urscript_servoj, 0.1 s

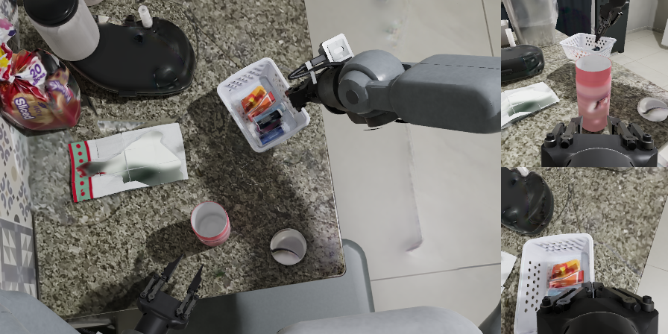R joints 36 54 -108 95 130 -15 15, 514 -88 90, 28 34 -90, 40 -89 -21, 4. L joints 171 50 -40 -123 -37 -39 -81, 226 124 96, 72 -48 -50, -56 -83 -1, 39. Camera 127 31 1350, 20 -3 -98, -13 -99 0
servoj([0.6259, 0.9439, -1.8829, 1.6604, 2.2646, -0.2579, 0.2569]) # right
rq_move(245) # right
servoj([2.9928, 0.8720, -0.7018, -2.1547, -0.6492, -0.6877, -1.4139]) # left
rq_move(143) # left

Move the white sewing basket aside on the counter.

servoj([0.6071, 0.9814, -1.8596, 1.5602, 2.2932, -0.2761, 0.2392]) # right
rq_move(255) # right
rq_move(142) # left
